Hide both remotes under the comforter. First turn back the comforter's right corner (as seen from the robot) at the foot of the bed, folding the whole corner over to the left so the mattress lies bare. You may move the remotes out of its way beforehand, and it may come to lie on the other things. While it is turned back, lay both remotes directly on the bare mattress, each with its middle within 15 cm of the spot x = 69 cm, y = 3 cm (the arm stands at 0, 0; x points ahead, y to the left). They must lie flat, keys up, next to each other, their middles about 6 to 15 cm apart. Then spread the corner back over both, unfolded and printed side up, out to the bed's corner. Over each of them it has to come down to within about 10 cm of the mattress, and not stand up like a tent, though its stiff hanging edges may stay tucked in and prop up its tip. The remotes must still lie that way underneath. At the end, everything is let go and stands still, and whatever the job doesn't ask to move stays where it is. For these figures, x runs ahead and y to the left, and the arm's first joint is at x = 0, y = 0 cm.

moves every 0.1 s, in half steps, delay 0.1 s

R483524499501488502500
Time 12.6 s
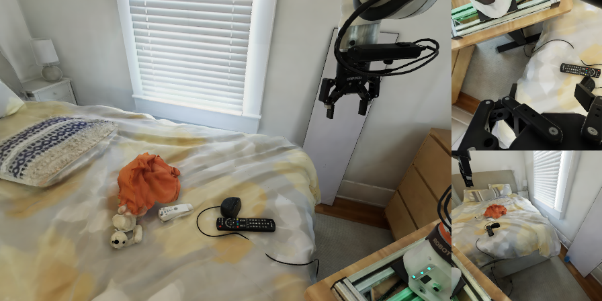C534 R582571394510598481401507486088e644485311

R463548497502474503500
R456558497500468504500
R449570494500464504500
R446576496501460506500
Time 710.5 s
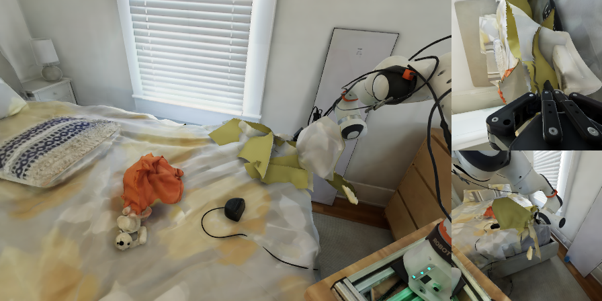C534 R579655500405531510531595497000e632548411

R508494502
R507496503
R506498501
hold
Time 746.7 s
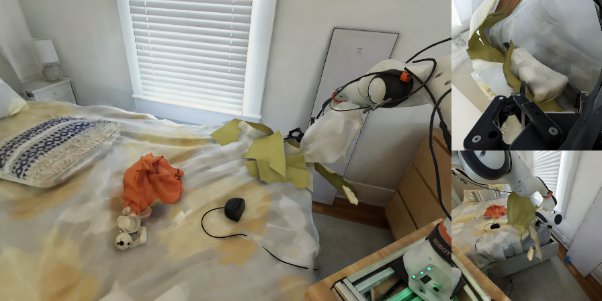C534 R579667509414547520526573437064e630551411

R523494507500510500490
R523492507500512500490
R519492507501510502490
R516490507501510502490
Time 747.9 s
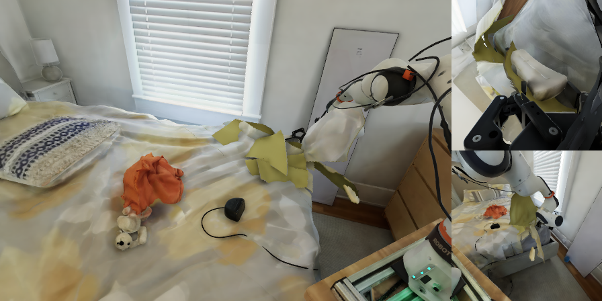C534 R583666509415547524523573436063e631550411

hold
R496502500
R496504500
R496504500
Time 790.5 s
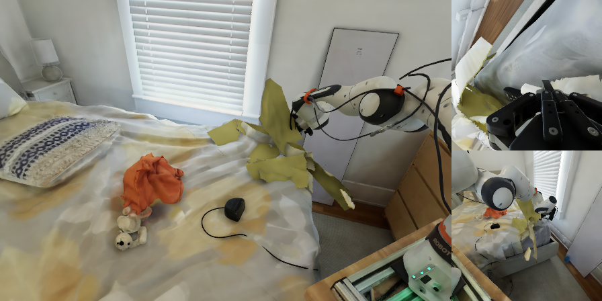C534 R572673529441579519537547420000e627570411

R495510496
R495508496
R495508496
R495508496
R495508496
R495508496
R495508496
R495508496
R492512491
R489516486
R483520480
R480524475
R478524469499496498500
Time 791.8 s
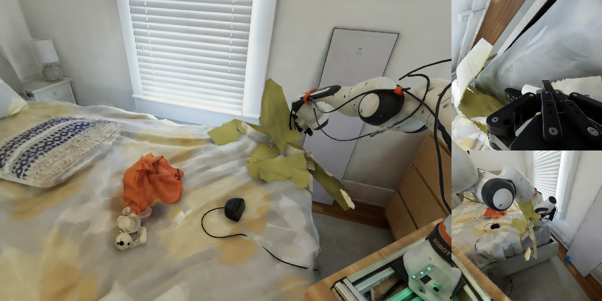C534 R572673529441579520536547420000e627571411

R475524464499492498500
R470524460499488498500
R468524456499486498500
R469524454499484498500
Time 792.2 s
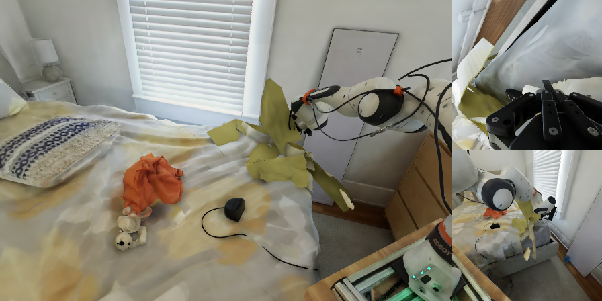C534 R571674529441578520536548420000e627571411

R466524450499482498500
R464524447499482498500
R463524445497480499500
R461524442497480499500
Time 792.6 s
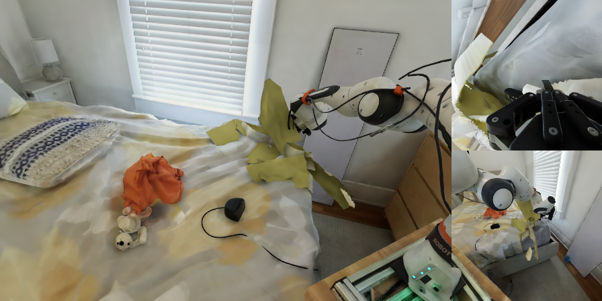C534 R570673529441578520539549422000e627570411

R460524440497478499500
R461526442496480500500e506486501
R463526441493482500500e506486501
R464526442492484503500
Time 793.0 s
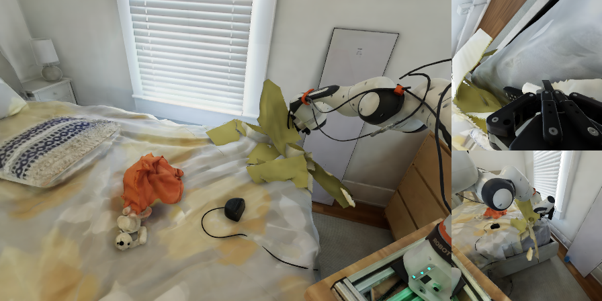C534 R569673528442579519543550424000e627570411

R467528443492488503500
R467530443490490504500
R468530445490490504500
R468530445490490504500
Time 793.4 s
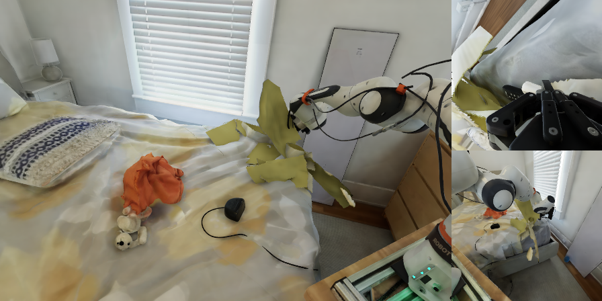C534 R569673528441579519544550425000e627570411

R468530445490490504500
R468530445490490504500
R468530445490490504500
R468530445490490504500
R468530445490490504500
R468530445490490504500
R500500500500500500500
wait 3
R498502497
R514504500498502504500
R528504504495504508500
R544504506493506511500
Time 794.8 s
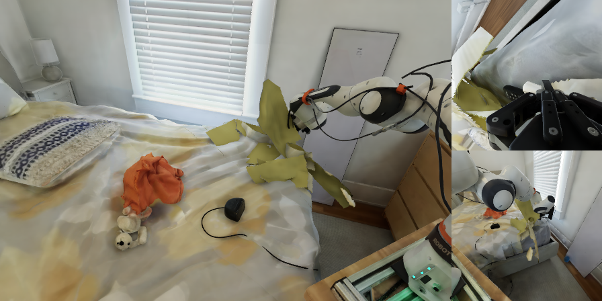C534 R569673529441579519543550425000e628570411

R556504507492506514500
R559506496493500523500
R553502490497494533500
R538492486502488541500
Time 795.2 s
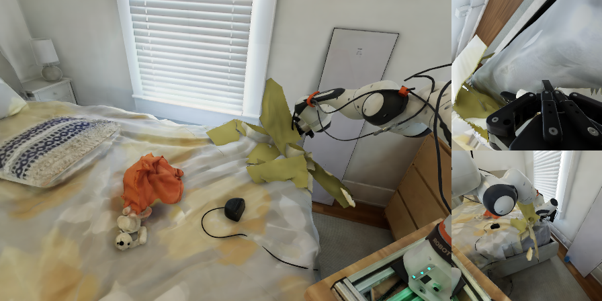C534 R575677528438577518538549422000e632573412

R529486482507484545500
R514480482509484544500
R507484481510484539500
R501484487508488528500
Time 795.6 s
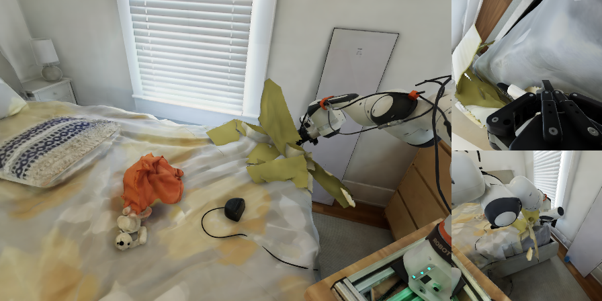C534 R579679524425564513534555424000e639578411

R494486490506490517500e522524493
R489488490506490510500e517514497
R488488489504490507500
R492490491503490505500
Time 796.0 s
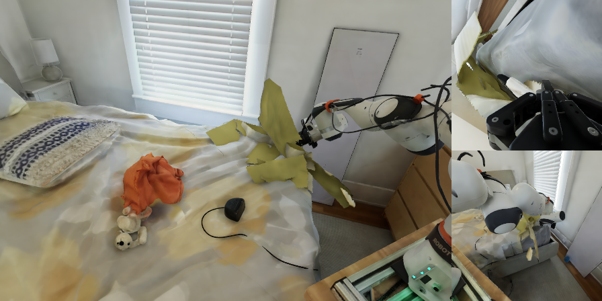C534 R577678522419558512532559426000e642582410

R492490491504490502500
R493492488504490502500
R496492490504492502500
R499492491503492501500
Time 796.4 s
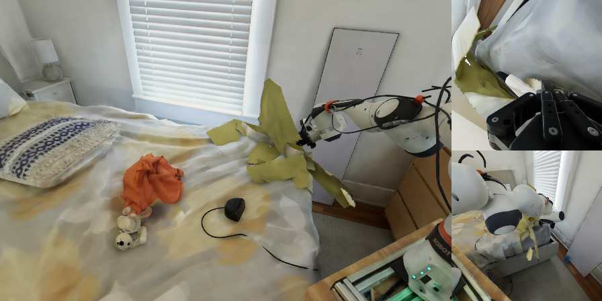C534 R575678521418557510532560427000e642583410

R500492493503492501500
R503492493503492501500
R503492493503492501500
R503492493503492501500
R503492493503494501500
R502492496
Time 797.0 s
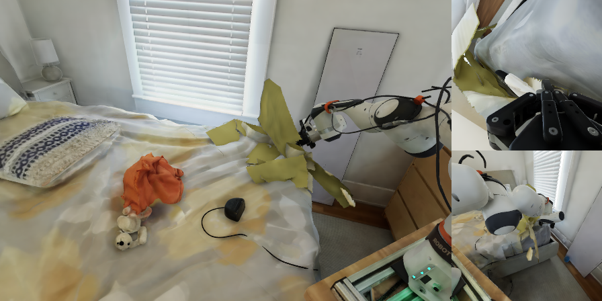C534 R575678520418557510533561428000e642583410

R502492496
R502492496
R503492498
R502492499
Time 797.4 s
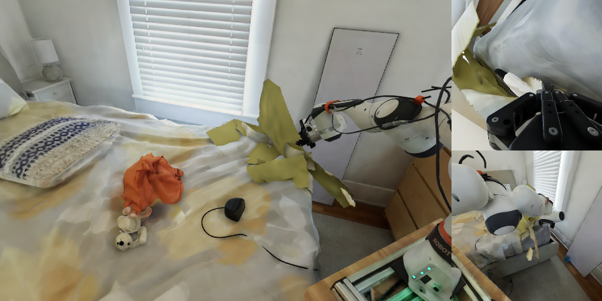C534 R575678520418556509534561429000e642583410

R500492500
R500492500
R500492500
R498492501
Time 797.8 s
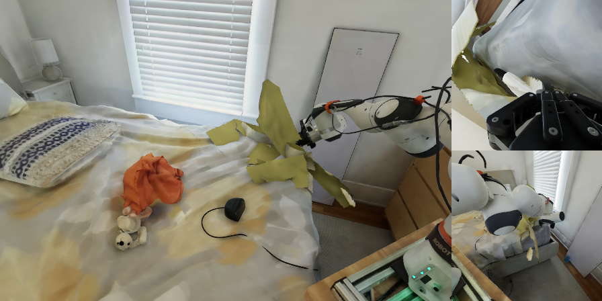C534 R576678520418556508535561429000e642583410

R498492501
R498494501
R498494501
hold
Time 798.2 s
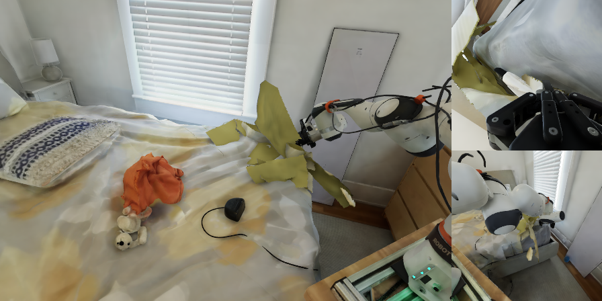C534 R576678520418557508535561429000e642583410

hold
hold
hold
hold
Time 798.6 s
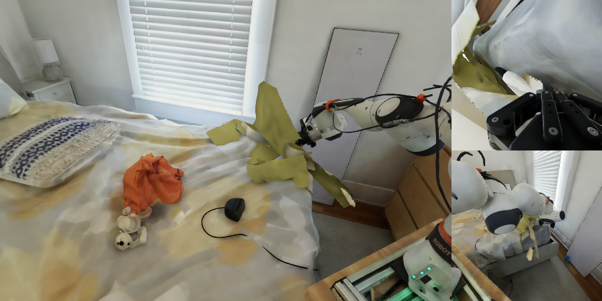C534 R576677520418556508535561429000e642582410

hold
hold
R494502499
R489502497500498500500
